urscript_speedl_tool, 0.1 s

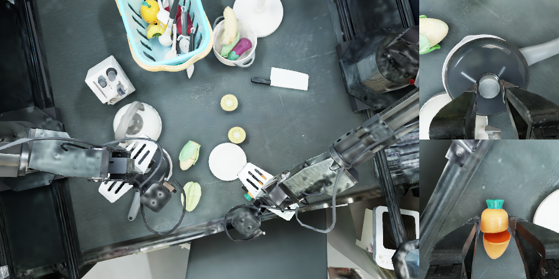R 120 703 -97, -17 97 -20, -74 1 67, 33. L -156 659 -33, 12 99 -10, -62 -1 -79, 26. Camera 727, 0 100 6, 100 0 0

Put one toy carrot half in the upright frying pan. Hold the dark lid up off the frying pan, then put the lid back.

speedl(in_tool([0.099, 0.080, -0.128, -0.13, 0.17, 0.38]), a=5) # right
rq_move(185) # right
speedl(in_tool([0.089, 0.101, -0.063, -0.03, 0.05, 0.18]), a=5) # left
rq_move(208) # left
